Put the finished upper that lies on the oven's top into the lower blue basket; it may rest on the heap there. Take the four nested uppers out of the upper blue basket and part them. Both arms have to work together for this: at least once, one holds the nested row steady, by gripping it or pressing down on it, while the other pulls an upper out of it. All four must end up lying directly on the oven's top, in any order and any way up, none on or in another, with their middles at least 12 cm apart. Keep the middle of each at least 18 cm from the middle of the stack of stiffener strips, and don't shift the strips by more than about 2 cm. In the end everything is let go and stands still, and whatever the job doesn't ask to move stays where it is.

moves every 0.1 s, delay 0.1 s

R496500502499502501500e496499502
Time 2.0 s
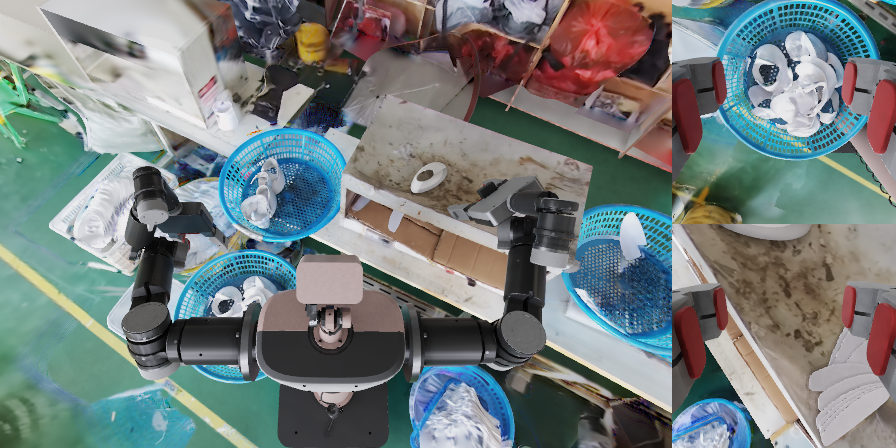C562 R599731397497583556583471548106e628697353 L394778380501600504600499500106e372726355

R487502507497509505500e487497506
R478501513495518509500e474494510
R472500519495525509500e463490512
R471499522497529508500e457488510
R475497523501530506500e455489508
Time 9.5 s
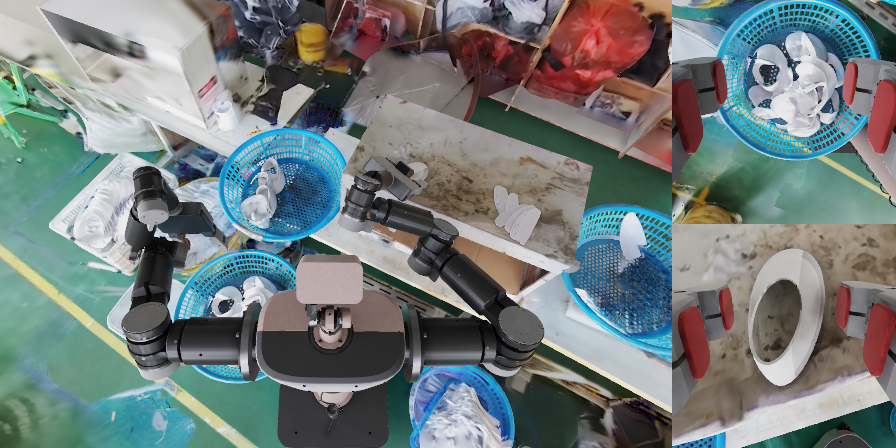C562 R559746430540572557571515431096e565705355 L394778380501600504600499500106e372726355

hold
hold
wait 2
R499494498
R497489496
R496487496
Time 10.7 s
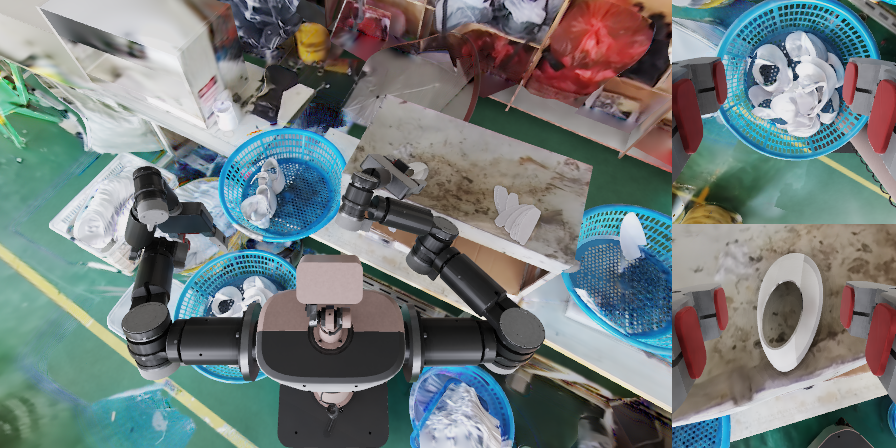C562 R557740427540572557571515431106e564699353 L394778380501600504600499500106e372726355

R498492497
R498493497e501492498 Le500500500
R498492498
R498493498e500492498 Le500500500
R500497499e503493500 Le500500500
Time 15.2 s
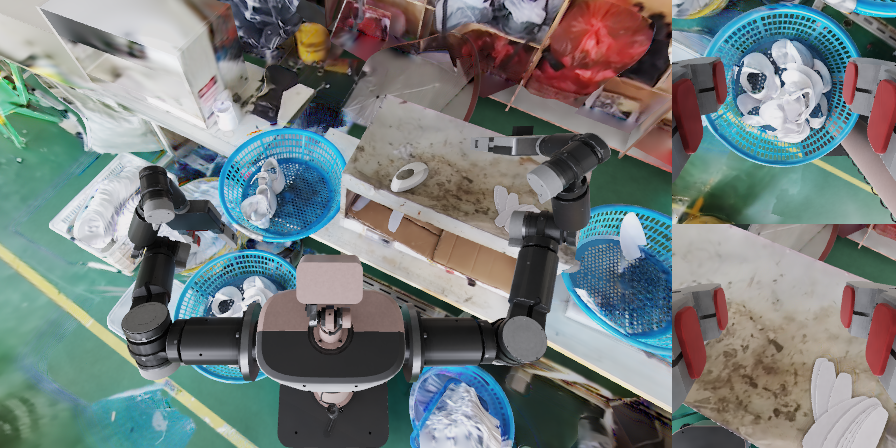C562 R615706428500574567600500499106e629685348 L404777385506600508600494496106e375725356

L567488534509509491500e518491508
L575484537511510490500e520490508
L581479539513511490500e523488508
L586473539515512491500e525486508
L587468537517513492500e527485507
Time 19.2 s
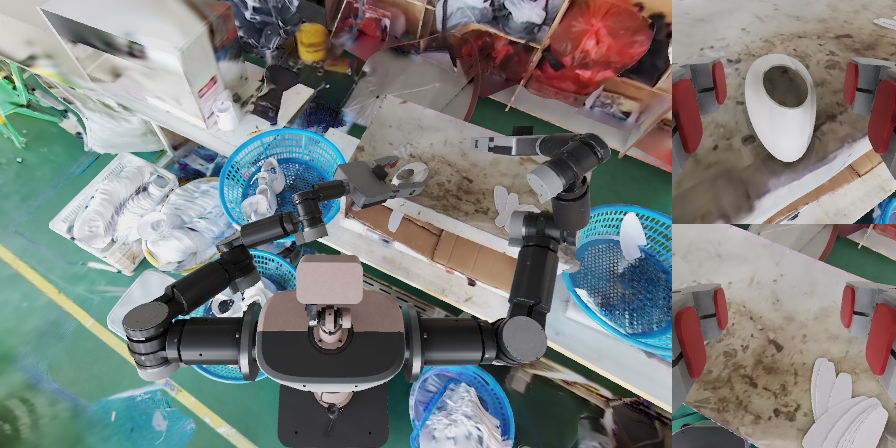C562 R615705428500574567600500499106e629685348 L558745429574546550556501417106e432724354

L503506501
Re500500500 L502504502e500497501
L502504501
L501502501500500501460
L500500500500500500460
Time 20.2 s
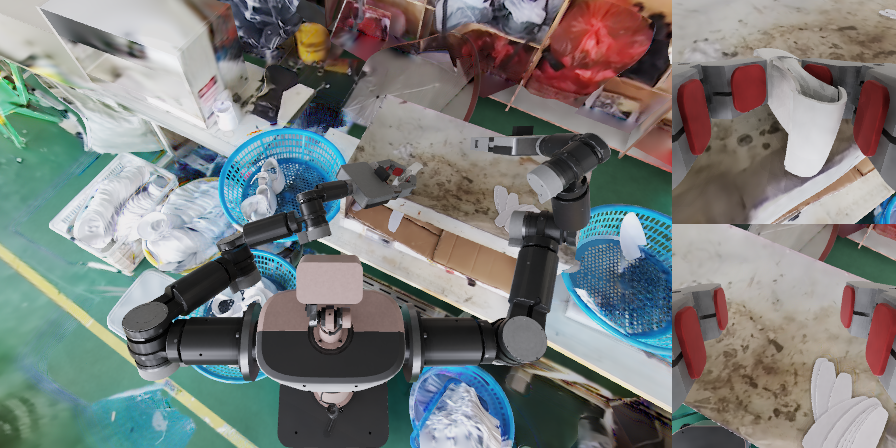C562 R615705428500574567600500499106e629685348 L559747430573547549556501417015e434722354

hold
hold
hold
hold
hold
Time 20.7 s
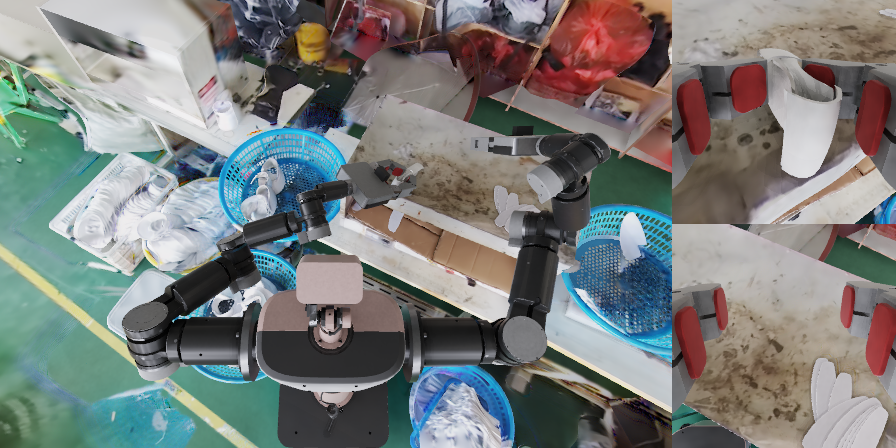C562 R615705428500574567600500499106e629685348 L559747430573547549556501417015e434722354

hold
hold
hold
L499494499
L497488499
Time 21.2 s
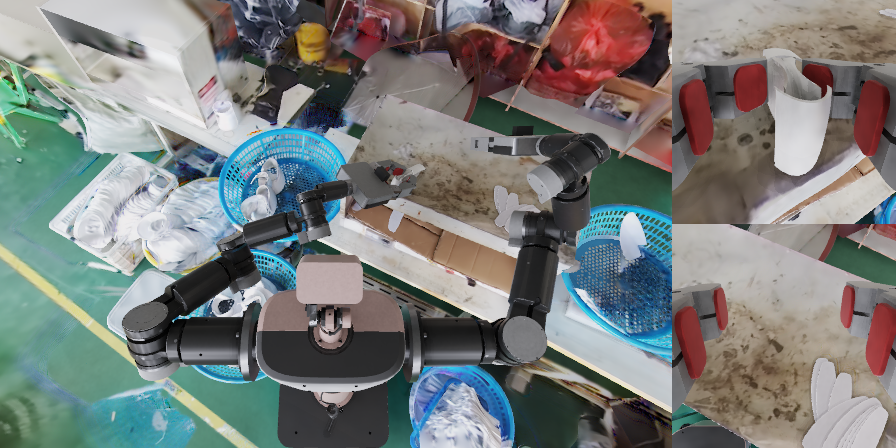C562 R615705428500574567600500499106e629685348 L559747430573547549556501417016e434722354

L497486498
L497486498
L497486498
L497487498
L497488499
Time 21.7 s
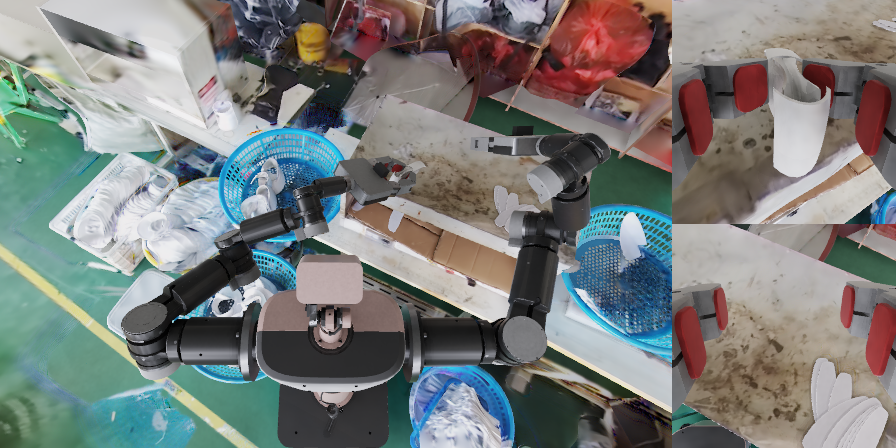C562 R615705428500574567600500499106e629685348 L558741429573547549556501417015e433718355

L498494500
L500498500e502503498
hold
hold
hold
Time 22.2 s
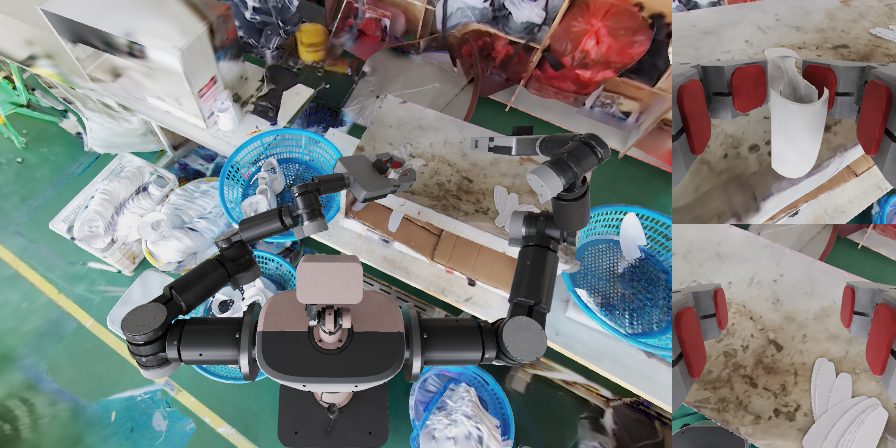C562 R615705428500574567600500499106e629685348 L557737429573547550556501417013e433717355

hold
hold
hold
hold
hold
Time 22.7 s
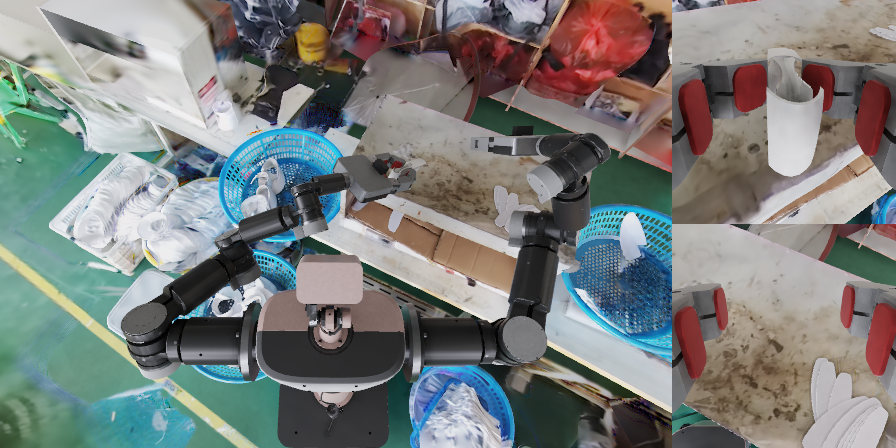C562 R615705428500574567600500499106e629685348 L557737429573547550556501417014e433717355

L500499500500500499500e498504500
L499496502498500495500e496512501
L495491507496499490500e492522501
L486486515495498485500e488533499
L473484526495495482500e484544496
L455484539496490480500e482549490
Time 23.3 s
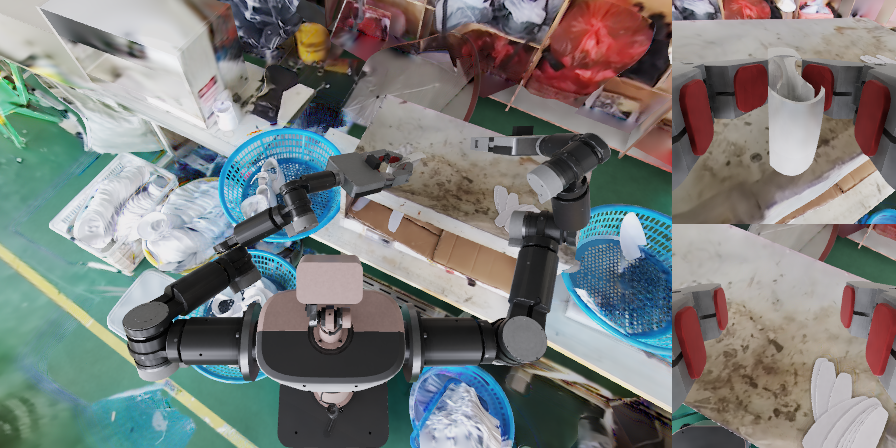C562 R615705428500574567600500499106e629685348 L553732433579536549556487418015e429729354

L429491553496486479500e480555483
L400504564496481480500e479557475
L371519568497475483500e478557467
L344535560499470488500e477555459
L404526531499482494500e487531474
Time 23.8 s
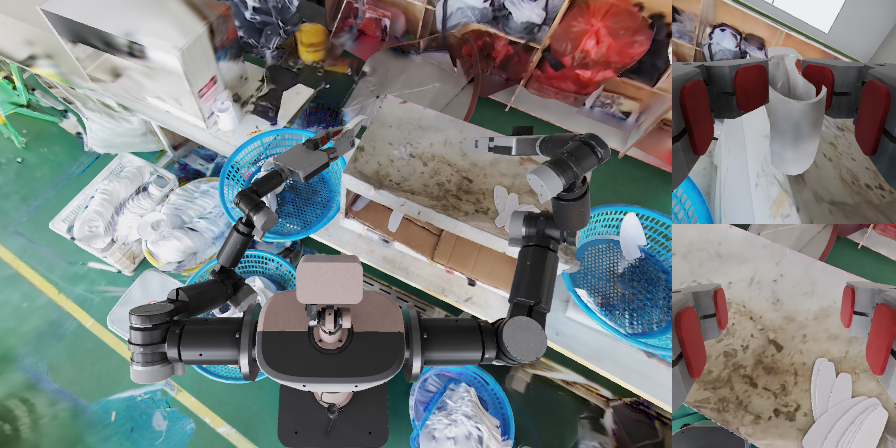C562 R615705428500574567600500499106e629685348 L511730460570513570569463438015e420754345

L396534519499481497500e487527471
L333546516500470499500e481536454
L390537505499480501500e488522470
L394532490499481504500e489518469
L343537474500473509500e484521455
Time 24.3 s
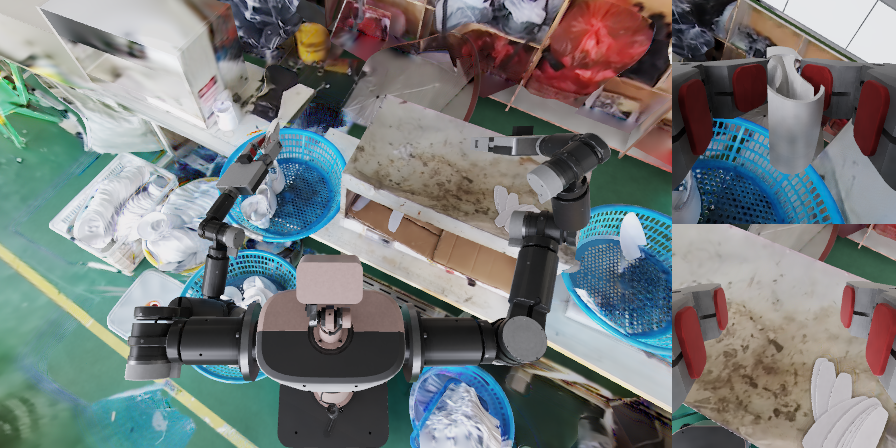C562 R615705428500574567600500499106e629685348 L438750472532510594588459475015e411772324

L398525480499482506500e490513470
L410518471499484507500e491509471
L384514454500480512500e488510461
L390510449499480513500e489508462
L423501459499486510500e492504473
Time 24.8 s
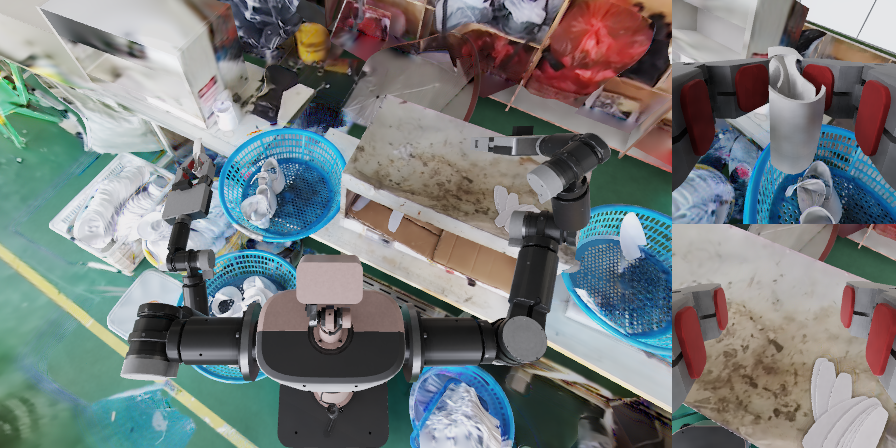C562 R615705428500574567600500499106e629685348 L381760458496512599596473507015e405779307

L457500474499492506500e495502484
L484500490500497502500e498501493
L497500497
L498499499
hold
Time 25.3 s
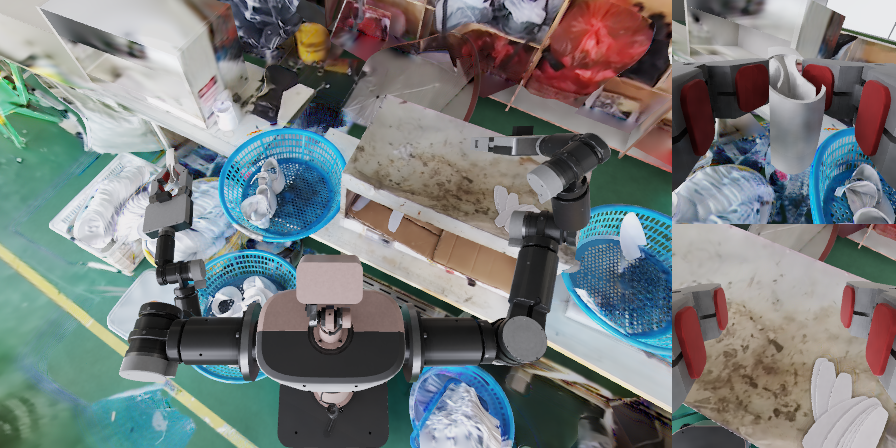C562 R615705428500574567600500499106e629685348 L360761446482512598596482520015e403780300

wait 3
L497502499499499501500e500500499
L489507497499497502500e498500496
L480513495499495503500e494501490
L475518493498495505500e490501486
L474522491498495508500e488500482
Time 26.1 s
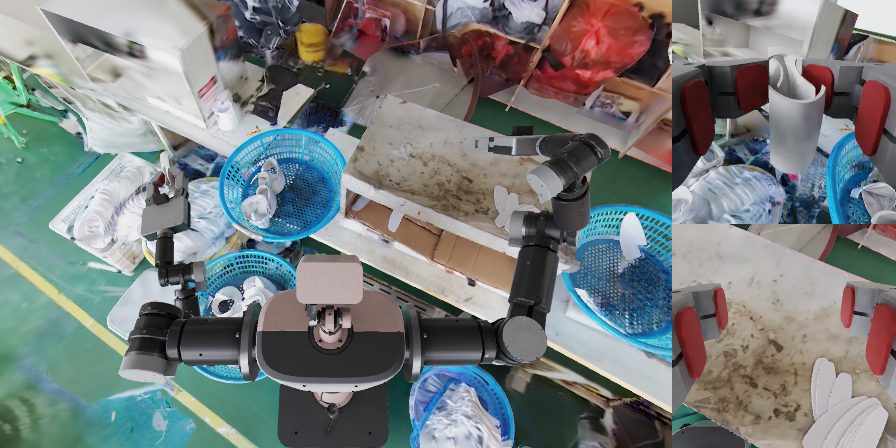C562 R615705428500574567600500499106e629685348 L354764445476512596596486525015e401780296

L479525491498497510500e486500479
L490531492496501511500e483498477
L503539492495504512500e481497475
L518551491493509511500e482495473
L534566487489514510500e481493474
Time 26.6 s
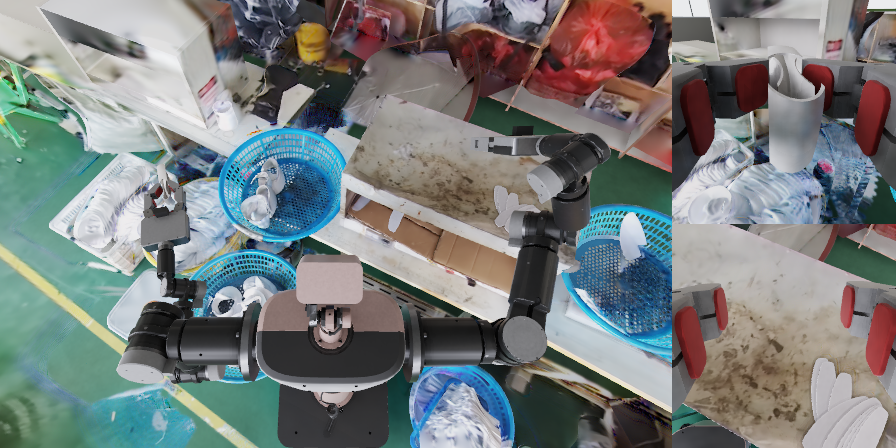C562 R615705428500574567600500499106e629685348 L349780441475512596597506524015e393779285

L544581479486517507500e481492474
L551597467483519504500e481490475
L553607452480519501500e485490478
L548611436476518500500e487490480
L540607423475515499500e486489482
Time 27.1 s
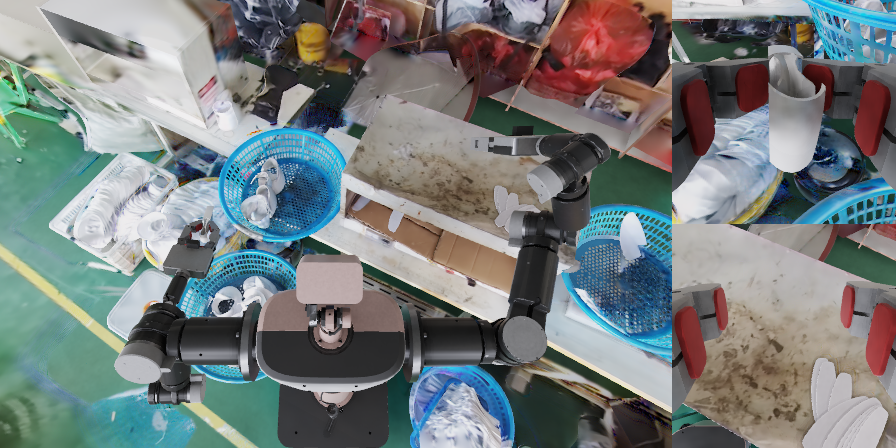C562 R615705428500574567600500499106e629685348 L376830423506540591598514487015e383775272

L529593420477512498500e488490484
L521574425480509497500e490491489
L513553439484506498500e492493492
L506529465490503499500e495496496
L501510487497501500500e499499499
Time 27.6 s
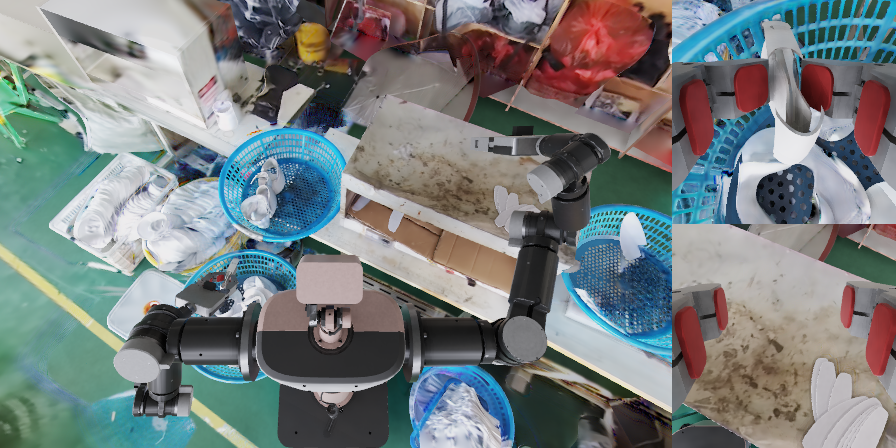C562 R615705428500574567600500499106e629685348 L389870386524570568594501466015e377770265

L500501498
hold
hold
hold
L500506500
L500512500
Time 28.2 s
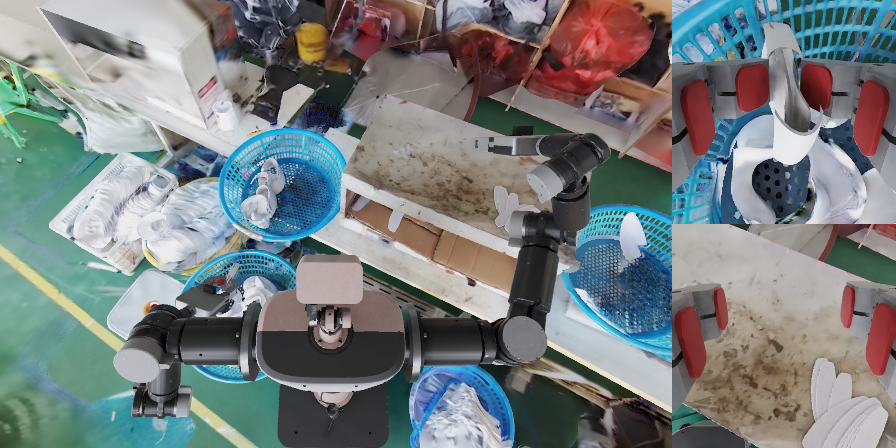C562 R615705428500574567600500499106e629685348 L389873384524571567594501465015e377770265

L500513501
L500513501
L500511502
L500512500
L499512501
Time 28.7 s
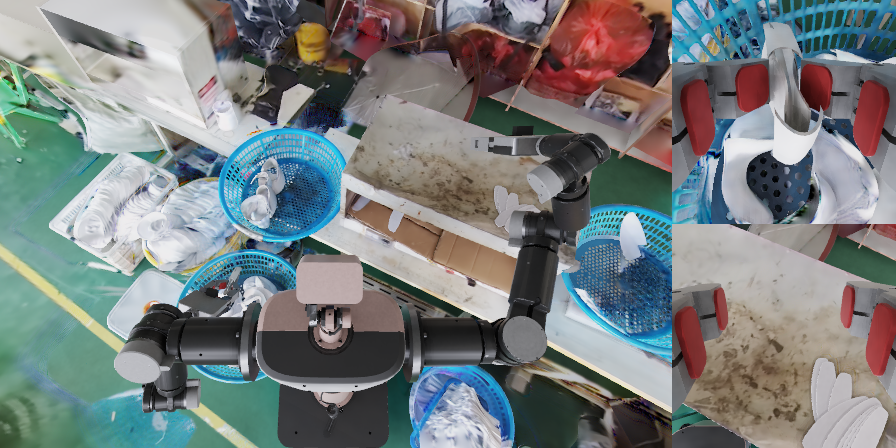C562 R615705428500574567600500499106e629685348 L390880383524571566594501465015e382773268

L500507501
L500502501500500500540
L500500500500500500540
L500499501500500500540
L500500500500500500540
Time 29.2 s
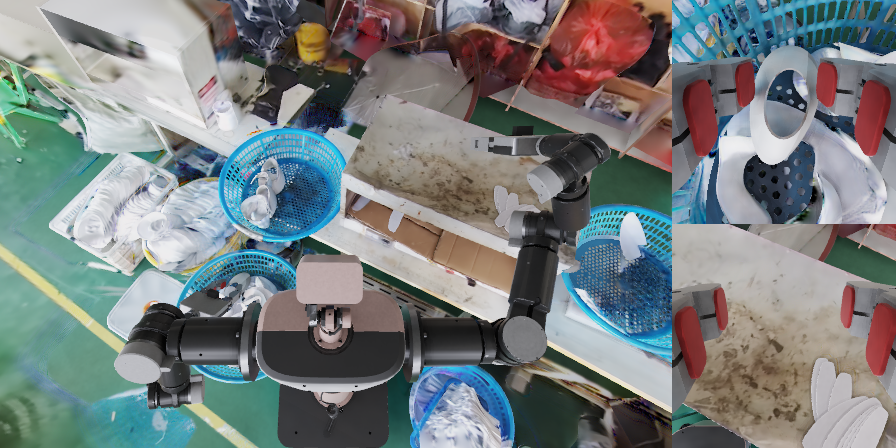C562 R615705428500574567600500499106e629685348 L390883383524571566594501465055e383774270

L499500500500500500534
L499500500500500500516
hold
hold
hold
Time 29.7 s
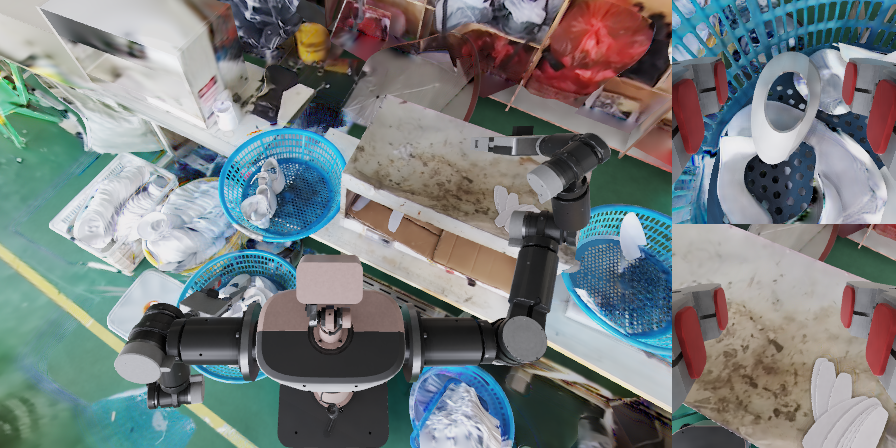C562 R615705428500574567600500499106e629685348 L389882383524571566594501465106e383774270

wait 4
L499495498
L499489496
L498487495
L498488494
L499493496
L499492496
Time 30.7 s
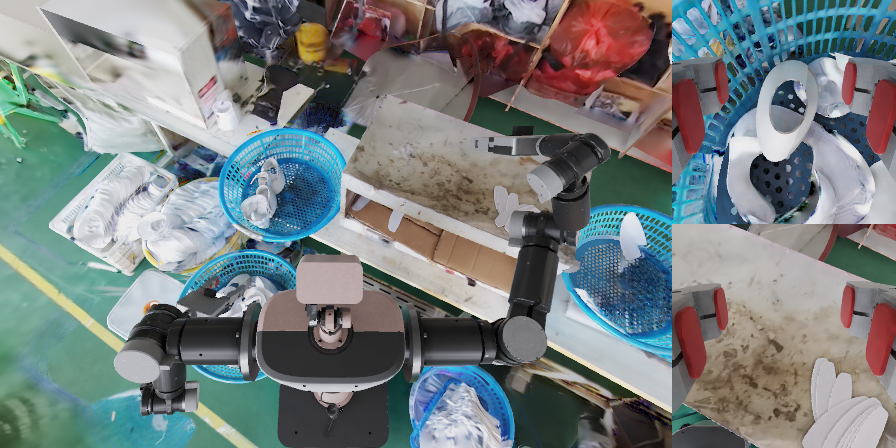C562 R615705428500574567600500499106e629685348 L389877382524570567594501465106e381772266

L498489494
L498488493
L498488494
L498493496
L499498498
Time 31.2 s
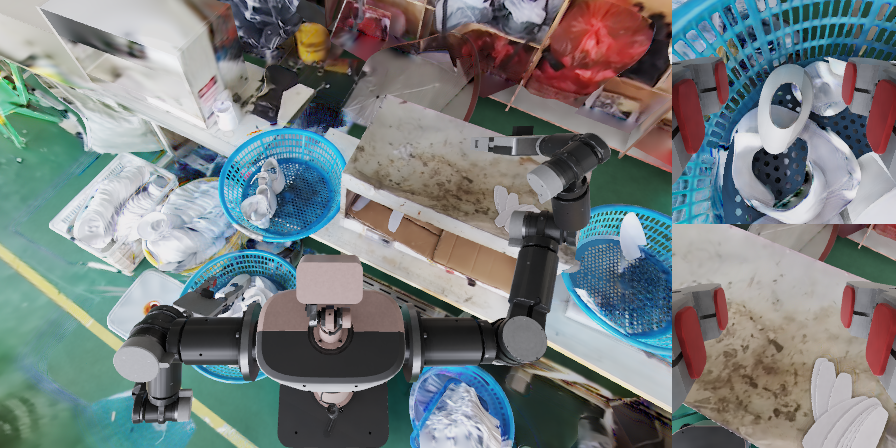C562 R615705428500574567600500499106e629685348 L388871380524570567594501465106e378769261

hold
hold
hold
L499497507501499500500e499501502
L494485525505498501500e499503506
L488468548511497503500e500506511
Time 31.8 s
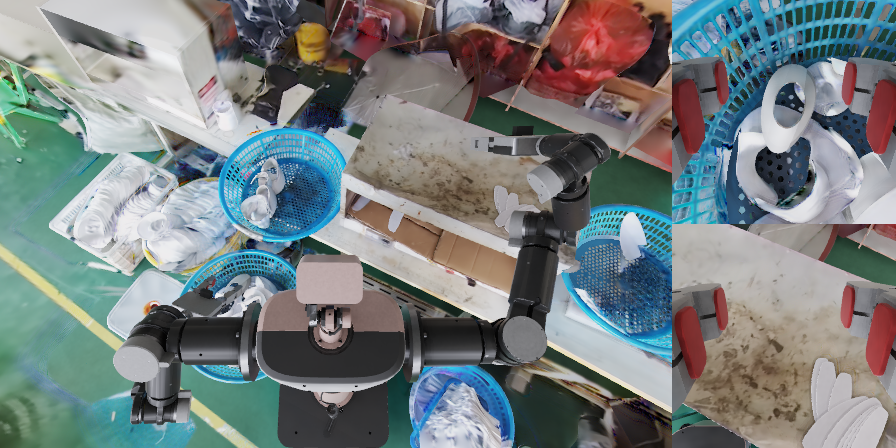C562 R615705428500574567600500499106e629685348 L387870381523570568594502466106e378769262

L482452568516495505500e501509516
L477437579518492505500e501511521
L472426582519490505500e501511525
L469418579519489505500e501511529
L467417571517487504500e502511532
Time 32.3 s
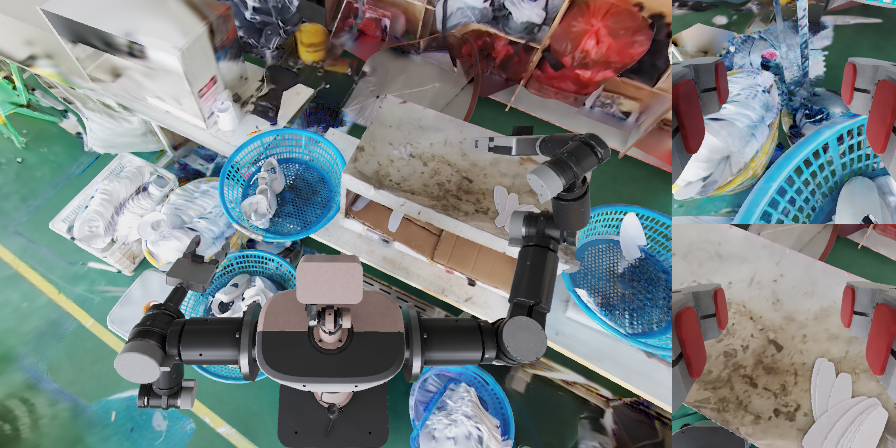C562 R615705428500574567600500499106e629685348 L374839419506547588597519483106e378773272

L469418563515487502500e502510535
L472428552511488501500e502508536
L483439543508490497500e503506537
L491449536505492496500e502503536
L499460530501494496500e502501536
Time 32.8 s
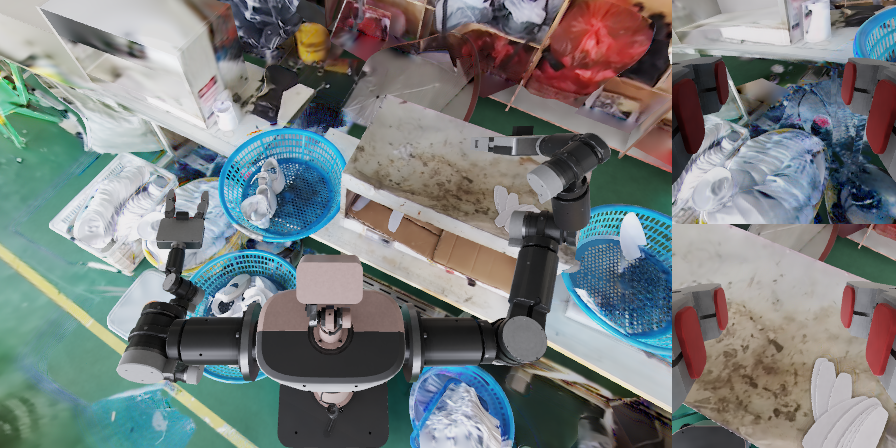C562 R615705428500574567600500499106e629685348 L359801449484527595597522510106e379777290

L511469524499498496500e503499533
L517479519498500496500e503498529
L522483515497502497500e502497526
L522488511497503498500e501497521
L519491508498503499500e501497515
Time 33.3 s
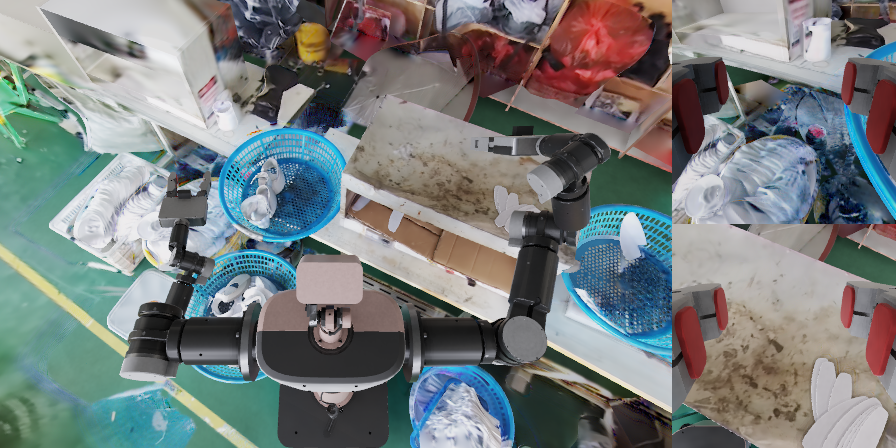C562 R615705428500574567600500499106e629685348 L365788459483532593598517511106e380777306

L512495504498502500500e501498509
L504498502e500499504
L501499501
hold
hold
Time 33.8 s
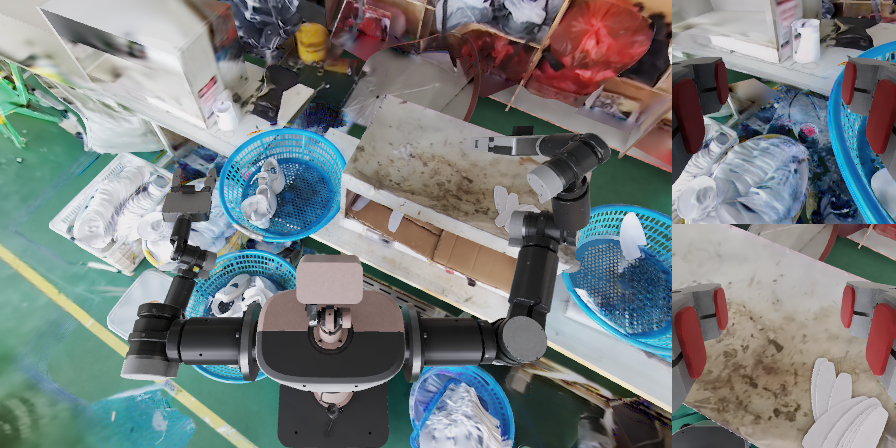C562 R615705428500574567600500499106e629685348 L369786461486534593598516509106e381776311

hold
L508503502499501498500e499499502
L530511508496504495500e499497512
L558521514492508491500e500493525
L582529514488511490500e501488535
L597533507484514491500e501482543
L598534493481515495500e502476546
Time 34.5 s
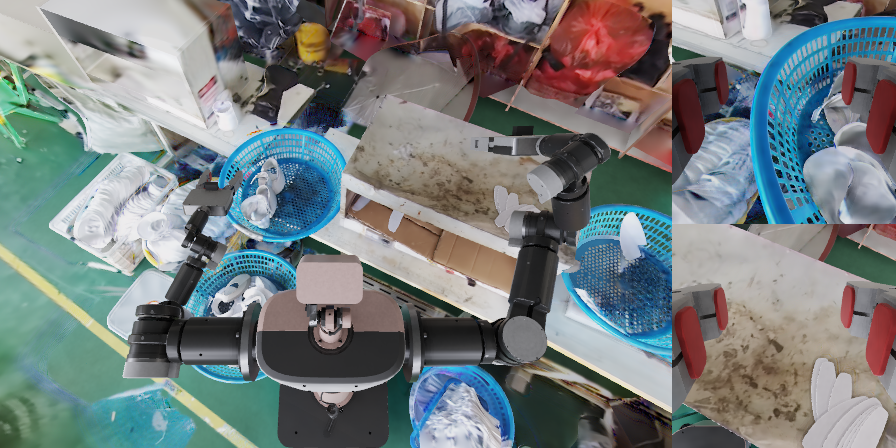C562 R615705428500574567600500499106e629685348 L398798465504549587600503494106e381772322

L588536479479514500500e503471547
L568536468478513505500e504467544
L542533461479510510500e504464540
L516527460482507513500e503465533
L498520465485505514500e503469526
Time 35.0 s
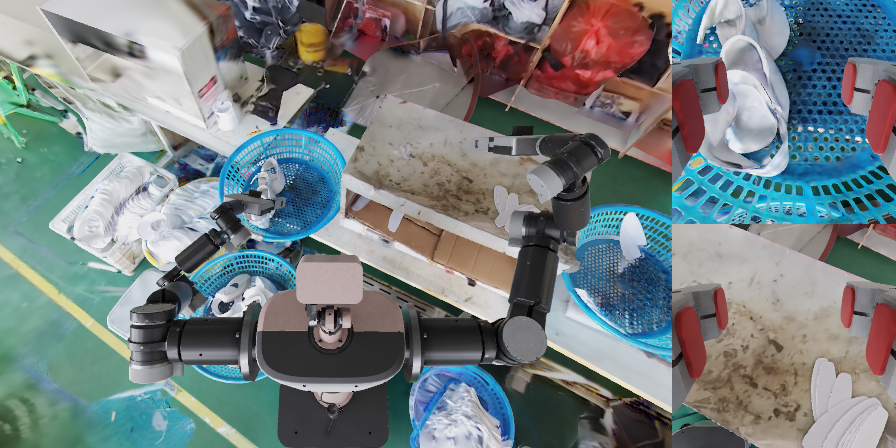C562 R615705428500574567600500499106e629685348 L433818449515580558596503472106e382756344

L491512473489502511500e503476518
L490505486495500507500e501486510
L496501496499501503500e500495503
hold
hold
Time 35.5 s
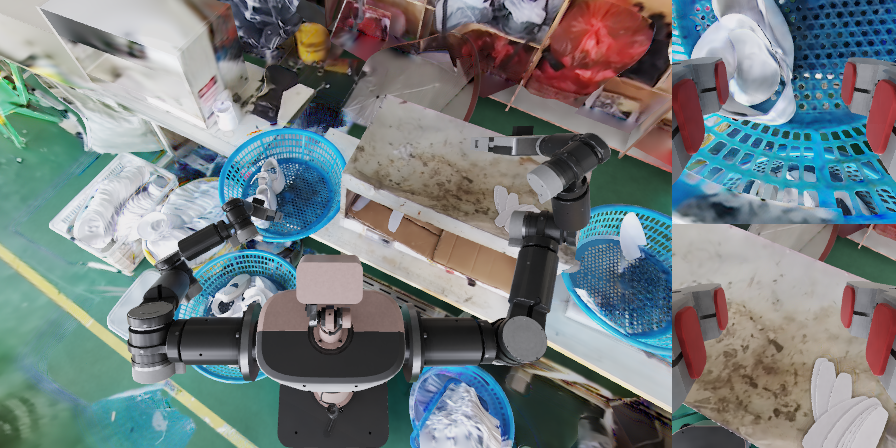C562 R615705428500574567600500499106e629685348 L430823439504589546594512468106e383747352

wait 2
L500506500500500500460
L499512501500500500460
L499514500500500500476
L499513500500500500480e510516492
L499512501499500500514e512516492
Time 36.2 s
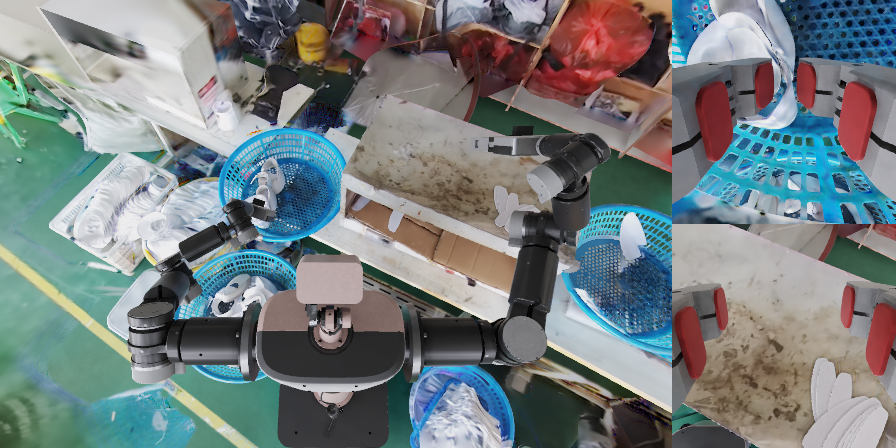C562 R615705428500574567600500499106e629685348 L430826441504588547594512468034e384749351

L501513503
L501514503
L500513503
L500513503
L501513503e508509495
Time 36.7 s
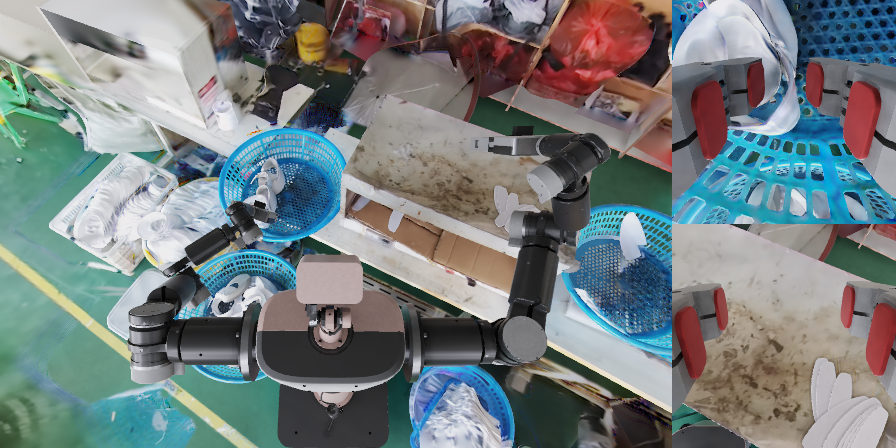C562 R615705428500574567600500499106e629685348 L430833442505589546594512468042e387753349

L500508501e508508495
L501503499500500499470
L500501500500500500473
L500500500
hold
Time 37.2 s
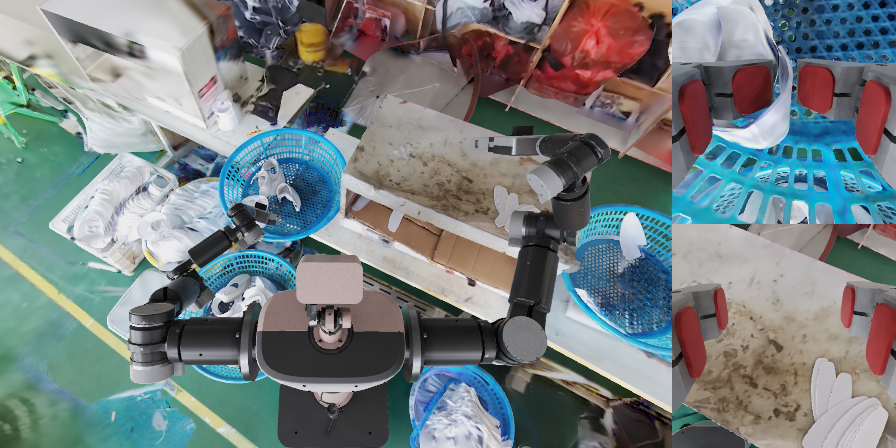C562 R615705428500574567600500499106e629685348 L430837443505589546594512468005e390755347

hold
hold
hold
L503500499500507500500
L506500498500513500500
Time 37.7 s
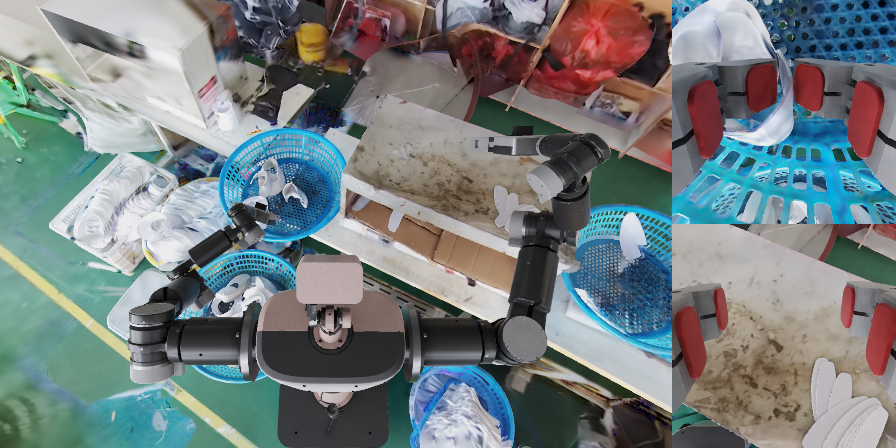C562 R615705428500574567600500499106e629685348 L430837442505589546593512466010e389755347

L506500499500514500500
L507500499500515500500
L503500499500508500500
L503500499500505500500
L507500498500508500500
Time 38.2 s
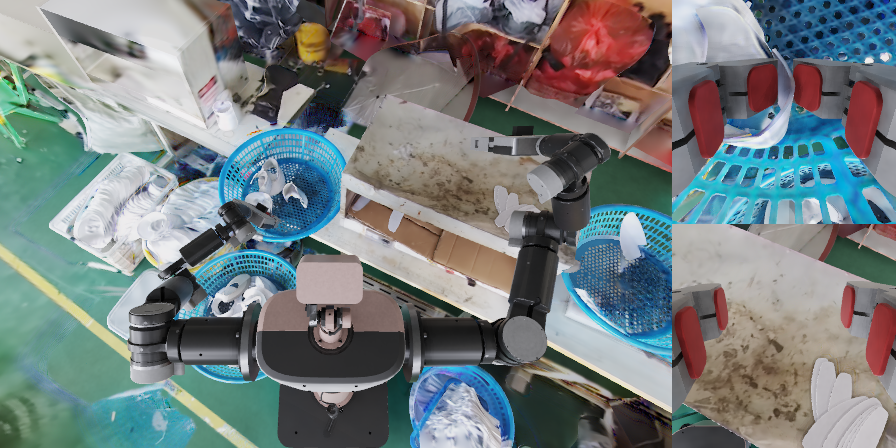C562 R615705428500574567600500499106e629685348 L433838441515589543584512446010e384754347

L506500499500508500500
L504500499500507500500
L504499499500506500500
L504500499500505500500
L504500499500505500500
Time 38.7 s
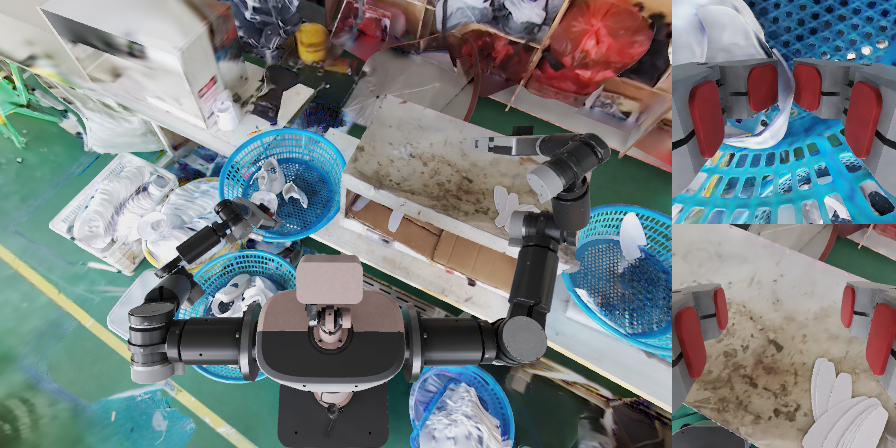C562 R615705428500574567600500499106e629685348 L437838440521589540575512435010e382752348

L504500499500505500500
L503499499500504500500
L503500499500504500500
L502500499500503500500
L501500499500503500500
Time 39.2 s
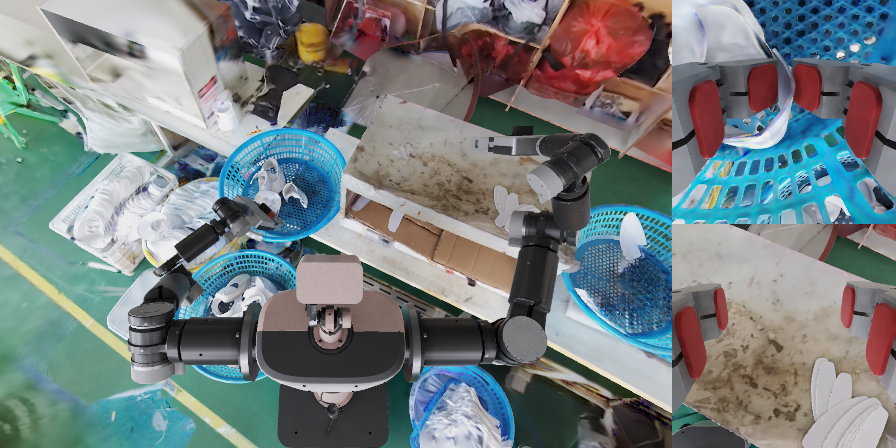C562 R615705428500574567600500499106e629685348 L439838440524589538569512429010e382750349

L502500499
L502500500500502500500
L503500499500503500500
L502499499500503500500
L502500500500503500500
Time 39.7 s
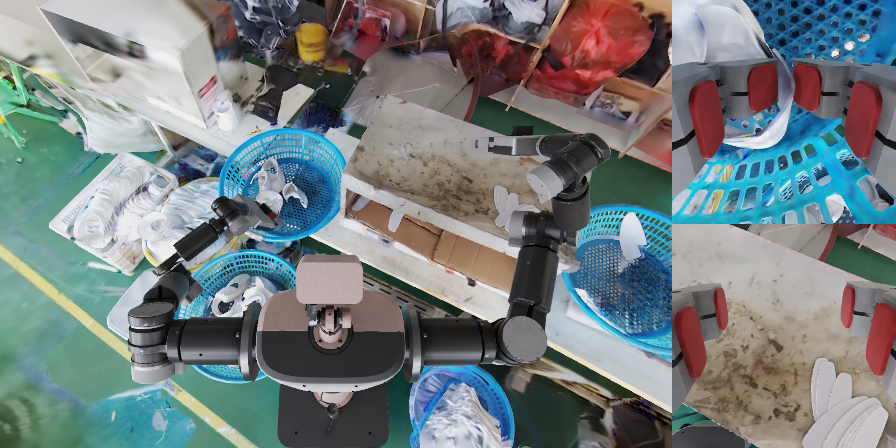C562 R615705428500574567600500499106e629685348 L440838439527589537565512425010e381750349

L502500500500503500500
L502500499500503500500
L502500499500503500500
L502500499
L502499500500502500500
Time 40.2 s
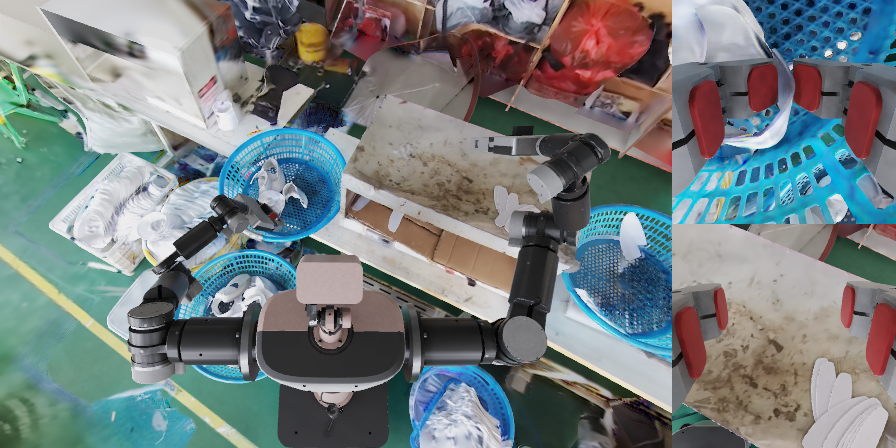C562 R615705428500574567600500499106e629685348 L441838439529589535561511422010e381749350

hold
hold
hold
hold
L500494499
L500488499
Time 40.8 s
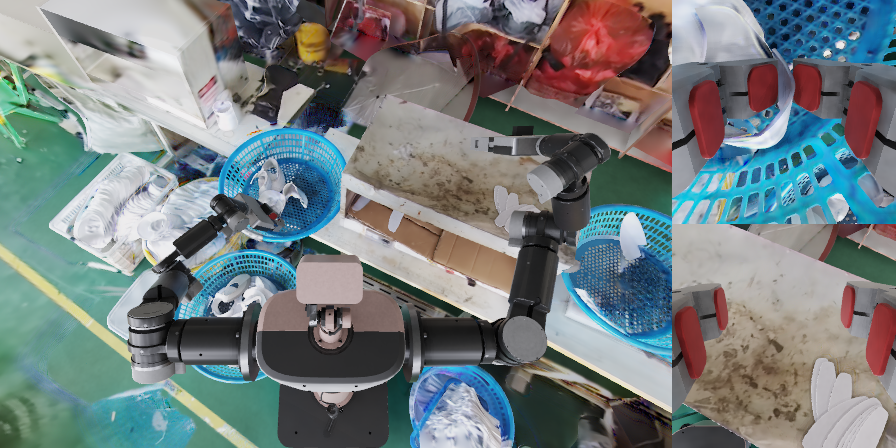C562 R615705428500574567600500499106e629685348 L441837438529589535560511421010e381748350

L500486500
L500486500
L500486500
L500486500
L500486500
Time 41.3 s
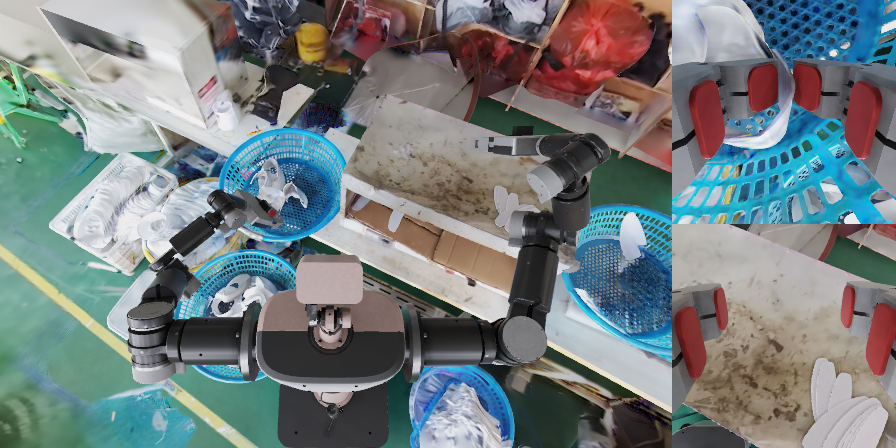C562 R615705428500574567600500499106e629685348 L441830438529589535560512421010e380746351

L500491500
L500491500
L500488500
L500486500
L500485500
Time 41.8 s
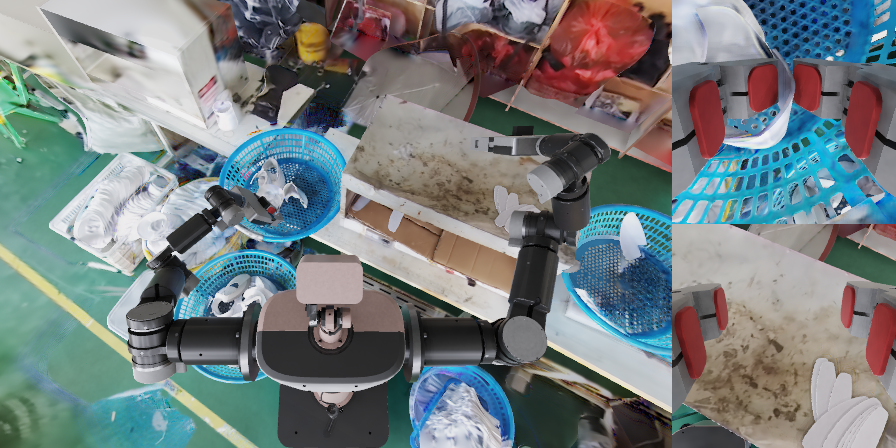C562 R615705428500574567600500499106e629685348 L441824438529589535560512421010e379743352

L500486500
L500486500
L500485500
L500491500
L500497501
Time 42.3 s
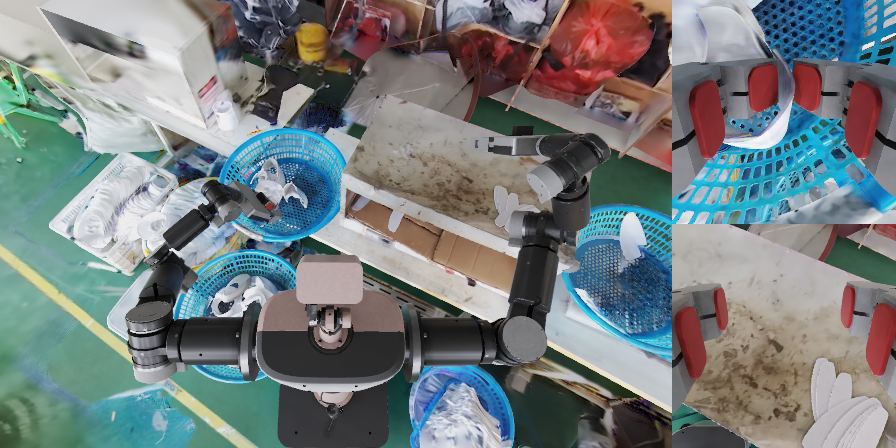C562 R615705428500574567600500499106e629685348 L441818438529589535560512421010e378740354

hold
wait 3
L506494505501500499500e503499502
L522475518505500497500e513494507
L541450532509499495500e526488512
L558427539511499493500e539480516
